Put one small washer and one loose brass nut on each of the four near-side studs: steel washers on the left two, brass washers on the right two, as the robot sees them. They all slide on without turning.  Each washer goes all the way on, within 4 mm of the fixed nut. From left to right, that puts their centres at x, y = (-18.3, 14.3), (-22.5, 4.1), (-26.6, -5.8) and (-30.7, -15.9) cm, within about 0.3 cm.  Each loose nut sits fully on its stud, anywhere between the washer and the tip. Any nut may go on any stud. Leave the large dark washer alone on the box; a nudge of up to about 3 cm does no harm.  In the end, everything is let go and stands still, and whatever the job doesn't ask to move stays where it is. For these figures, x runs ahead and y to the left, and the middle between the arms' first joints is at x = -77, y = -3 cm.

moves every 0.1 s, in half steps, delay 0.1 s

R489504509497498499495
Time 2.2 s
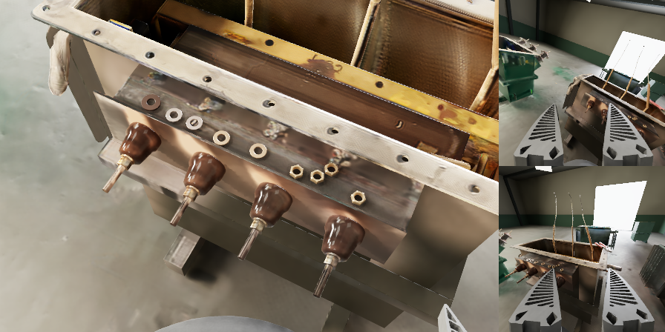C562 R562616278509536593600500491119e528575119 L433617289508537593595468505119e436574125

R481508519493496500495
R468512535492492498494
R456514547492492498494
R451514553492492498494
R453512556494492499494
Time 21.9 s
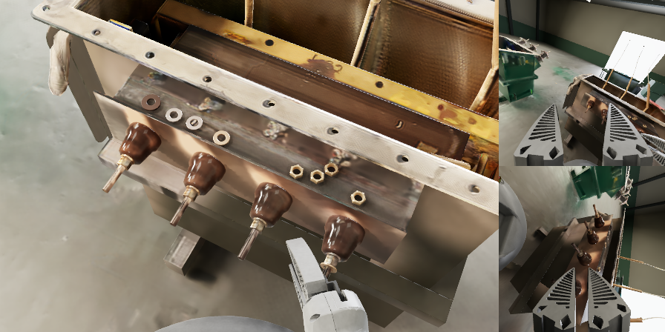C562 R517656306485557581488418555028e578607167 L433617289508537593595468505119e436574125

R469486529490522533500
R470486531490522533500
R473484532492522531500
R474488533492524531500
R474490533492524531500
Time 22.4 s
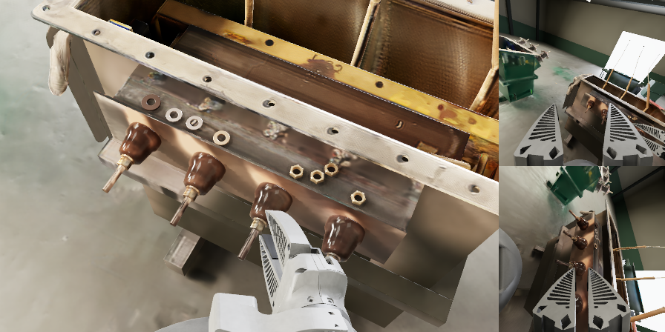C562 R509652315484558579525425561028e559614172 L433617289508537593595468505119e436574125

R474490533492524531500
R475488535492526531500
R476488537491526530500
R476490537491526530500
R476492537491524530500
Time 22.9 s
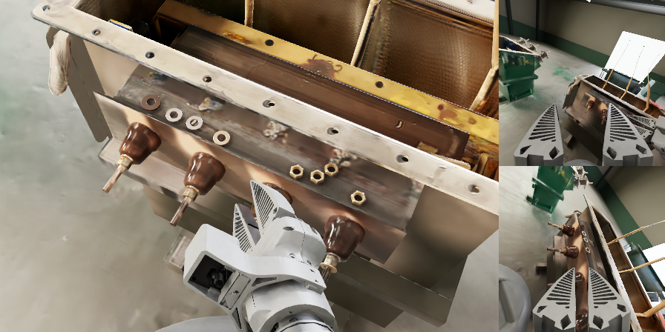C562 R503650324485561578556440557028e540616180 L433617289508537593595468505119e436574125

R477492538491524530500
R478492540489526531500
R477494538488526529500
R480494539488526529500e415470542
R480496539488526529500e421464543
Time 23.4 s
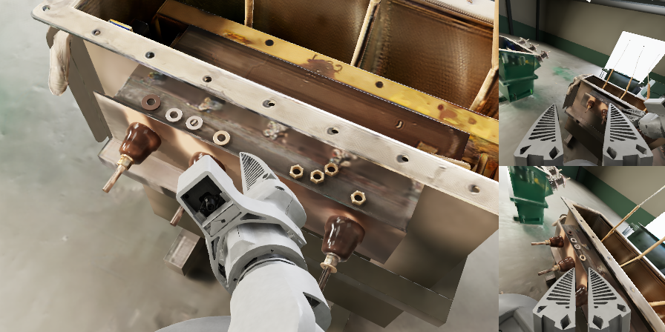C562 R499649333486564576578460548028e523613190 L433617289508537593595468505119e436574125

R477498538488524529500
R480498536488520526500
R485496524492514517500
R487498518494512513500
R492504517493512514500e488486529
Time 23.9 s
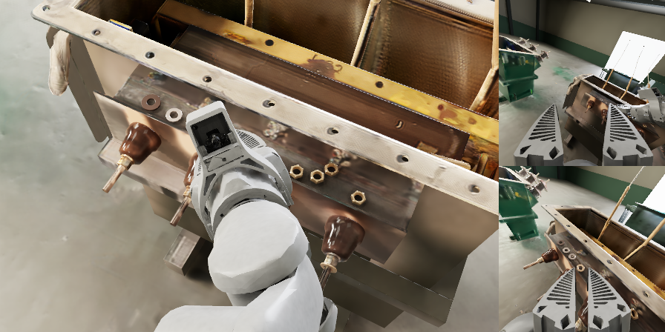C562 R495649341486568572592481535028e509605200 L433617289508537593595468505119e436574125

R492504517493510514500e495490529
R501500516495508510500
R498500511496508509500
R495502508495508510500
R493504507495508510500e497492521
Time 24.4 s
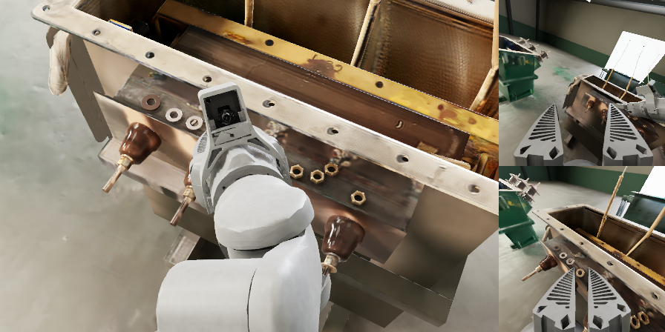C562 R495650346485570570596494527028e506602206 L433617289508537593595468505119e436574125

R494504509495508510500e502494522
R504506507494508509500
R502502503496504505500
hold
R498502497
